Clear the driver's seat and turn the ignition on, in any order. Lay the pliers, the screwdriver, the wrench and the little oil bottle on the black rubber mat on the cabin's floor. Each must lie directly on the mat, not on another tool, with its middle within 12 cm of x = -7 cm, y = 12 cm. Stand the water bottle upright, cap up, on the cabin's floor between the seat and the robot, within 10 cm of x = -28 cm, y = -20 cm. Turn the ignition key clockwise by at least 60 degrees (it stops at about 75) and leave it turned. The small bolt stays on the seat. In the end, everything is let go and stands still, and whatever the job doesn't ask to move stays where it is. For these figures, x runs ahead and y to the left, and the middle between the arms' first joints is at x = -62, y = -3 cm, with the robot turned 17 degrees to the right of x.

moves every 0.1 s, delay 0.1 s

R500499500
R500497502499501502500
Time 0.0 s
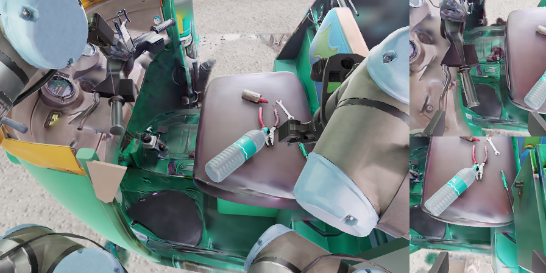C547 R548607343504587548600501491088 L437576383504587550600501490088

R501494504497502504500
R501490507495504506500
R502488510493504507500
R503486514491506508500
R505486519489506509500
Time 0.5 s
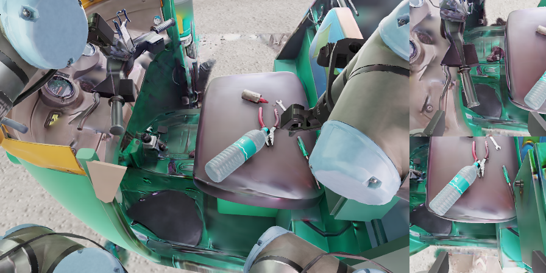C547 R549604346499591542599508486088 L437576383504587550600501490088

R505486524487508510500
R506488529486508510500
R505491535484510510500
R505496541483510509500
R504502547481511508500
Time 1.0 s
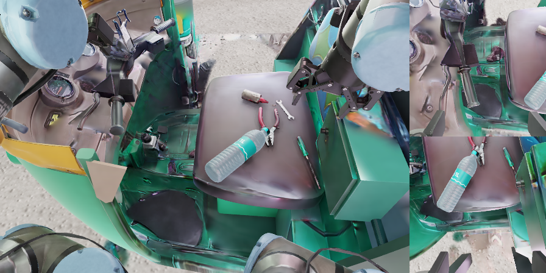C547 R551598359489597523594518470088 L437576383504587550600501490087

R502509551480511506500
R499517556478511505500
R496526558478511503500
R492535560477511501500
R487544560477511499500
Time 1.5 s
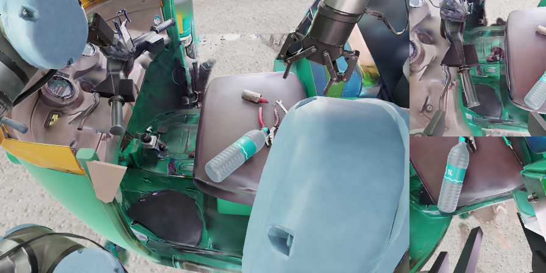C547 R551605383482598493585512449088 L437576383504587550600501490087

R482553559477510497500
R478561555478509495500
R474567549478509493500
R471572543479508492500
R469576537480507491500
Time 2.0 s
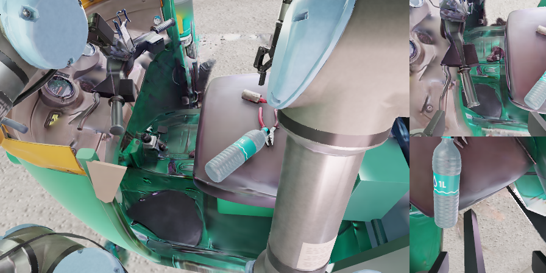C547 R542631408485591462576486437088 L437576383504587550600501490087

R468578530482506491500
R469577522483506490500
R470574515485505490500
R472569510487503489500
R474563505489502490500
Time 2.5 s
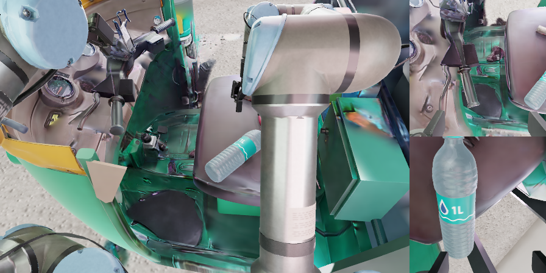C547 R528665420493579439566458437088 L437576383504587550600501490087

R478555501490502491500
R482545499492502493500
R487533499494501495500
R492520499497500497500
R497509499
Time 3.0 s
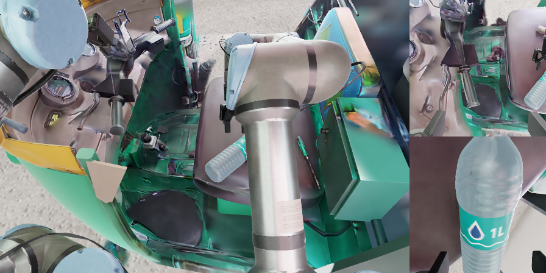C547 R519686420500571430558443442088 L437576383504587550600501490087

R499502499
hold
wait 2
R501505496
R503508492
R503508491
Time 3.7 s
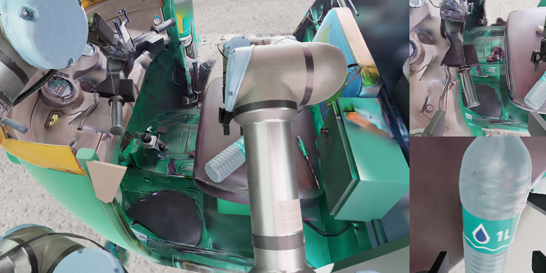C547 R519689419501571429558442443088 L437576383504587550600501490087

R503507492
R502509491
R501510489
R501507491
R500508492
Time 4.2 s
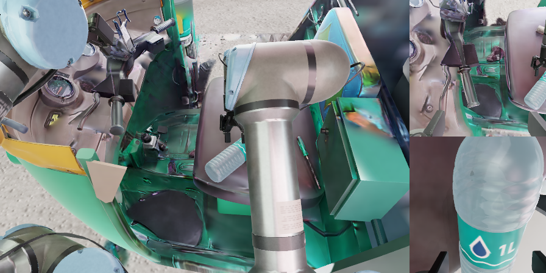C547 R520693415501571429558442443088 L437576383504587550600501490087

R500509491
R500510490
R500509490
R500509490
R500507491
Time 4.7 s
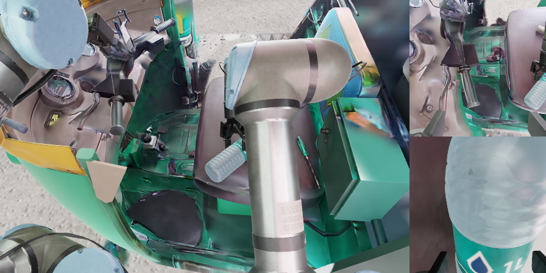C547 R520698410501571429558442443088 L437576383504587550600501490087

R500506493
R500503496
R500502498
R500500500500500500460
R500499500500500500460
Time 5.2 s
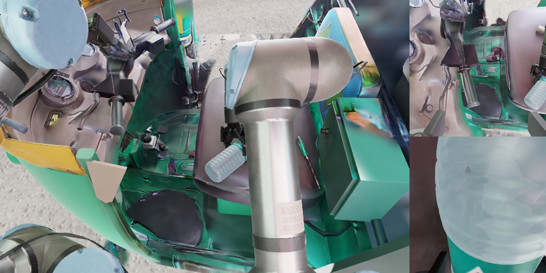C547 R520700408501571429558442443088 L437576383504587550600501490087

R499499500500500500460
R500500500500500500460
R500500500500500500460
R500500499500500500460
R500500499500500500460
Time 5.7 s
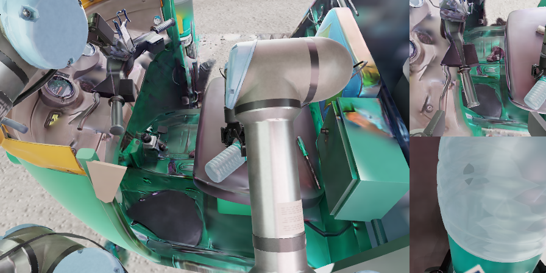C547 R520700408501571429558442443074 L437576383504587550600501490087

hold
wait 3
R494491500
R489482500
R484468502
R484459504
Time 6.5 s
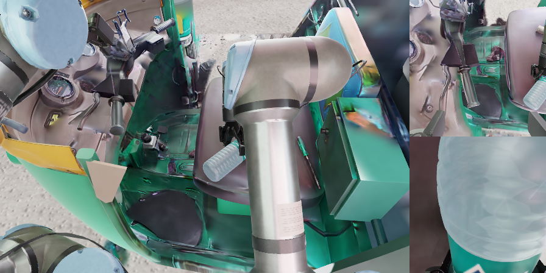C547 R518697408501570429558442443073 L437576383504587550600501490087

R479458496506501498490
R475461487511502497490
R478471482517502495490
R483478484519502495490
R489485486521503494490
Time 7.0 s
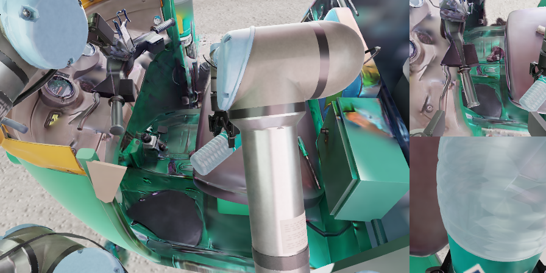C547 R508681404503580440554448434072 L437576383504587550600501490087

R490486487522504495490
R491487489522504496490
R491487489522504496490
R491487489521504497490
R492487489521505497490
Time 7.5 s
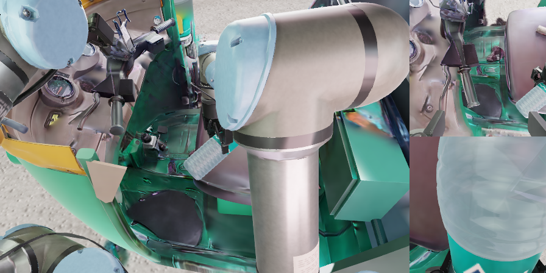C547 R504676398507595470547470417072 L437576383504587550600501490087

R492487489521505498490
R491486489522505498490
R491486488522506499490
R491485488522506499490
R491485488521507500490
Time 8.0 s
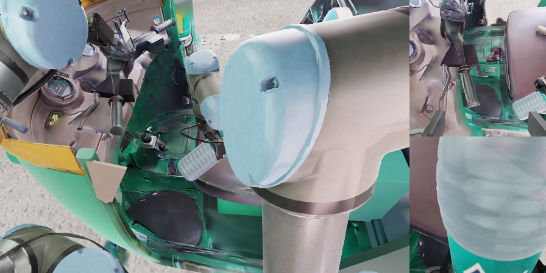C547 R500670392509600502539498408072 L437576383504587550600501490087

R490484488521507500490
R490484487521508502490
R489484486521508503490
R489484487520507504490
R488484488518507504490
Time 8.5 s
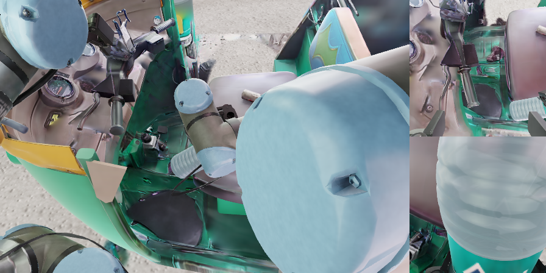C547 R496664385509594533527529408072 L437576383504587550600501490087

R489485490515506504490
R489486490514506505490
R491488492512505505490
R492489493510505505490
R496493497506503503490
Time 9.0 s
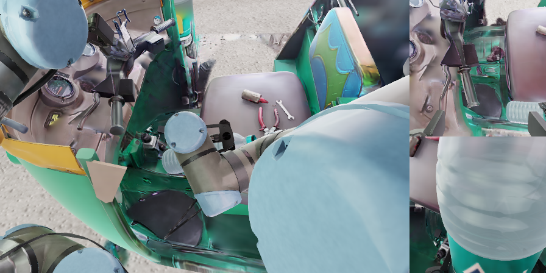C547 R491659380507585552516550415072 L437576383504587550600501490087

R498495499503501501490
R500498501
R499498501
R499498502
R499498502
R500498502
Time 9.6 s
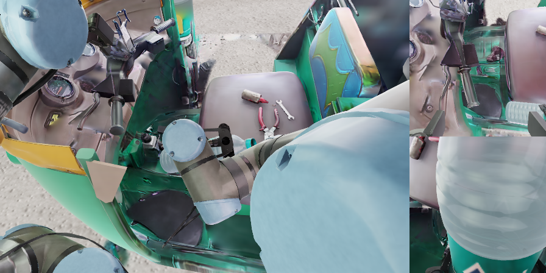C547 R490658379506584555514553417072 L437576383504587550600501490087

hold
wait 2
R499503501
R495513502498501501490
R490529503496501503490
R484545503494502505490
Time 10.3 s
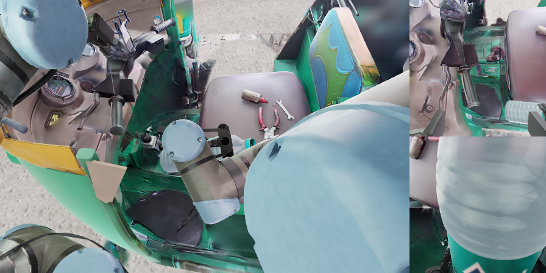C547 R489660380506584554513553416072 L437576383504587550600501490087

R481560502493503506490
R479573499492504507490
R479584494491504507490
R481592487490505508490
R483596480489506507490
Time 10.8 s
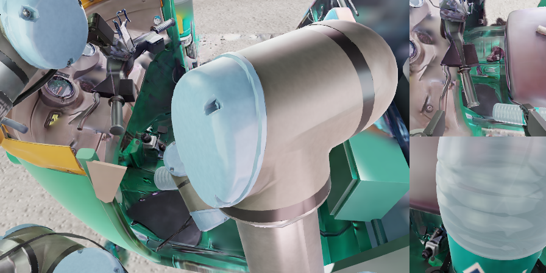C547 R481690380500590544504544410072 L437576383504587550600501490087

R487599472488506508490
R491598465488506507490
R496594459489506507490
R500587455489506506490
R503578453490506506490
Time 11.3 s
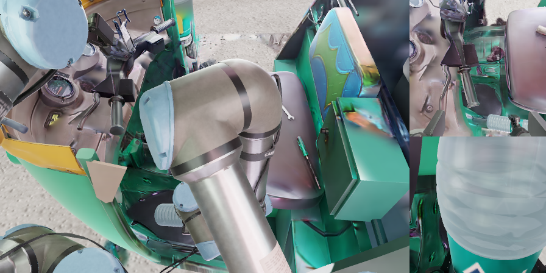C547 R476733367493596528490528404072 L437576383504587550600501490087

R505567455490506505490
R506554460492505503490
R505539467494503502490
R504524478496502501490
R502511489
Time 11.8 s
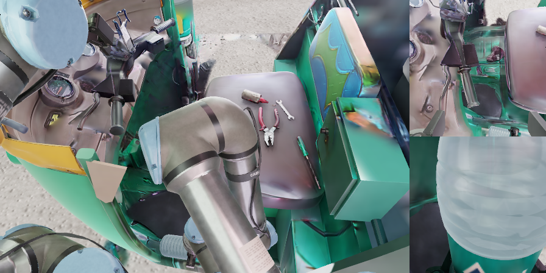C547 R478759350489598517482515403072 L437576383504587550600501490087

R500503496
R500501497
R501501497
R501501497
R501501498
R500501498
hold
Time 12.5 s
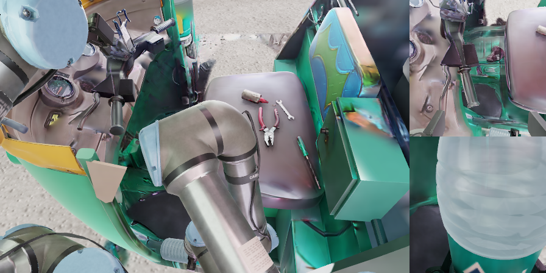C547 R479761348488598516481514403072 L437576383504587550600501490087

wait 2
R501501501501499500490
R502503505502497499490
R503505511504495498490
R505508518507492496490
R507511523509489495490
R510513527511487493490
R512514531512485492490
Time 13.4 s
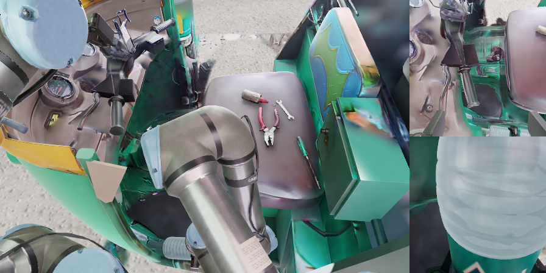C547 R481764354491597523493523403072 L437576383504587550600501490087

R514515533513484490490
R517516535513482488490
R519516535514482486490
R522516535515482484490
R523515534515482482490
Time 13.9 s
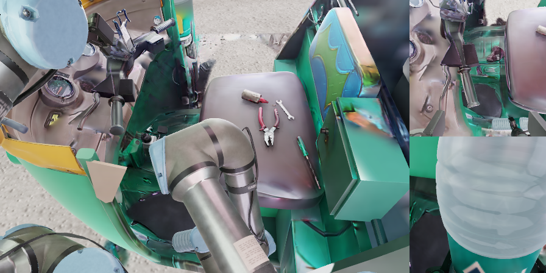C547 R488771369499591541525540412072 L437576383504587550600501490087

R526514532514482480490
R528513530513482479490
R530512526513484478490
R531511522512485477490
R532509518511486476490
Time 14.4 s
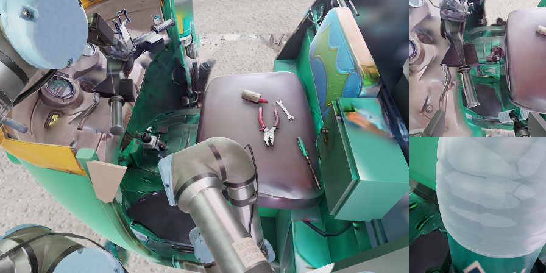C547 R499778382512578561561543433072 L437576383504587550600501490087

R533508515509488476490
R533507511508489477490
R532506507507491477490
R531505504506492478490
R529503501505494479490
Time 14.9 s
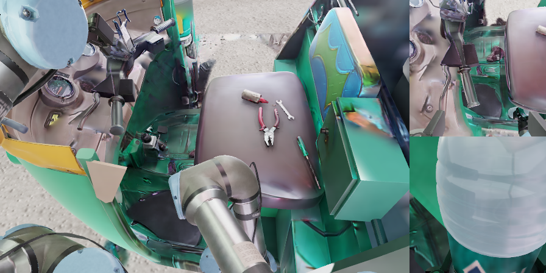C547 R514782387525562574584523451072 L437576383504587550600501490087

R527503499504495481490
R524502497503497483490
R521502496502498486490
R518501496501499489490
R514500497501499492490
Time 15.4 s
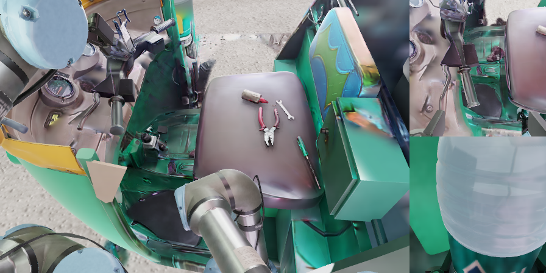C547 R524783386536550579591502458072 L437576383504587550600501490087

R508500499501499495490
R504499500
hold
hold
hold
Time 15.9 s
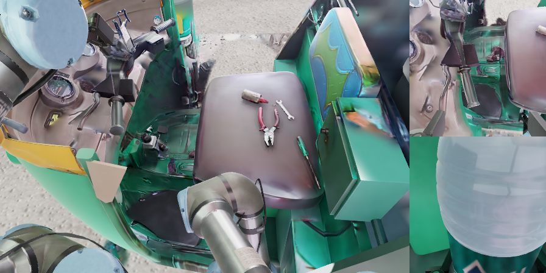C547 R527783385538548580591496459072 L437576383504587550600501490087

hold
R500500500
R500501500
R500502500
R500503500
R500504500
R500504500
R500504499
R500504499
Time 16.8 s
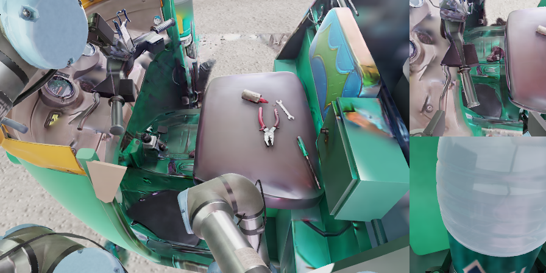C547 R527784386538547580591497459072 L437576383504587550600501490087

R500504499
R500503500
R500503499
R500503499
R500504499
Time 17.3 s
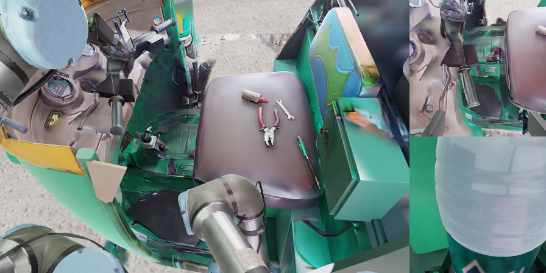C547 R527786385538547580591497459072 L437576383504587550600501490087

R500504500
R500504500
R500504500
R500503499
R500504499
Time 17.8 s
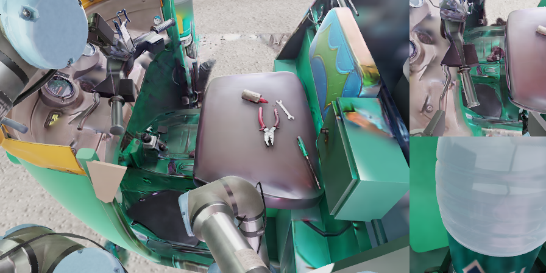C547 R527787386538547580591497459074 L437576383504587550600501490087

R500504499
R500505499
R500500500
hold
hold
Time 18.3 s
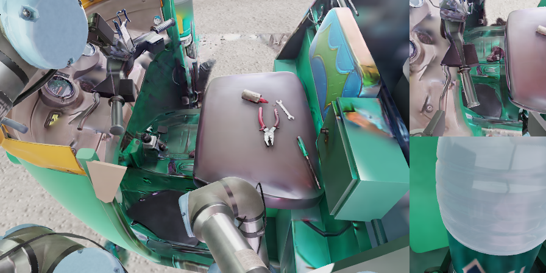C547 R527787386538547580591497459074 L437576383504587550600501490087

hold
R500500500501500500515
R500500500501500500515
R500500500501500500515
R500501499499500500513
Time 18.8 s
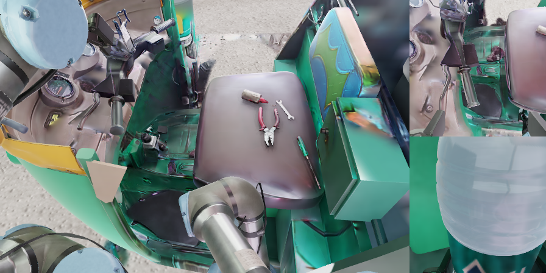C547 R527787386538546580591497459082 L437576383504587550600501490087

hold
hold
hold
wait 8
R498497496497503502500
R495494491494506503500
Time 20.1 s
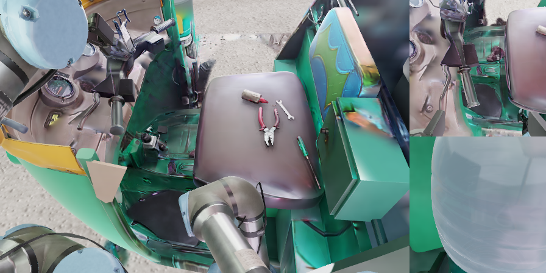C547 R527787385538548579591497459088 L437576383504587550600501490087

R491489486490510506500
R489487484489511506500
R487485483487513509500
R485486483487514509500
R481480481486515511500
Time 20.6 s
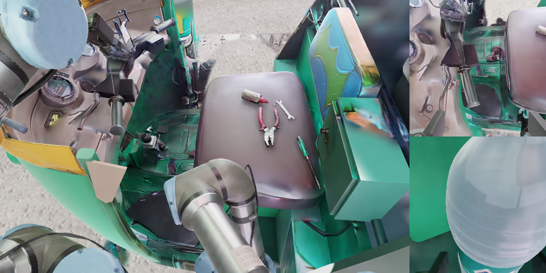C547 R523782379544563563583497445088 L437576383504587550600501490087

R478475479486514510500
R478459476486511509500
R480449475486508508500
R484439478489504506500
R487437482491502504500
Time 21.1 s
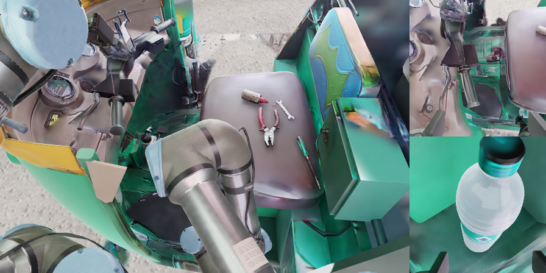C547 R515766369543581539572494431088 L437576383504587550600501490087

R491435488494499501500
R494434490495497501500
R497434495498496500460
R498434496499495500460
R501434502500496499460
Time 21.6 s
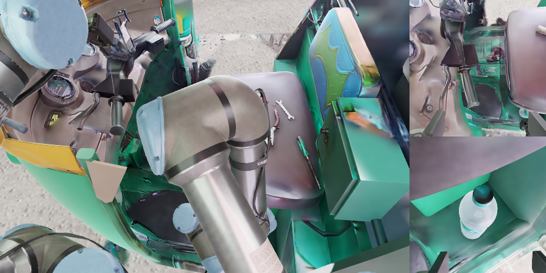C547 R512736364541585533574490434081 L437576383504587550600501490087

R504434505500495499460
R507439512501497499460
R510443516502498499460
R512453521502499499466
R513460522502500499481
